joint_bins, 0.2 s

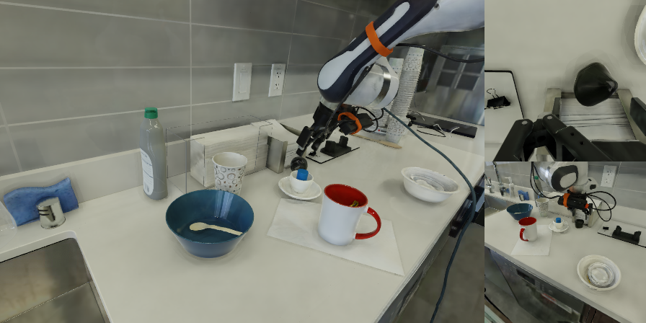R joints -11 23 -3 -117 15 158 -28, 654 -161 80, 32 0 -95, -3 100 -1, 78. Camera 220 506 393, 67 -61 -43, -64 -76 8

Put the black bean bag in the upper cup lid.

129 131 128 130 128 129 129 226
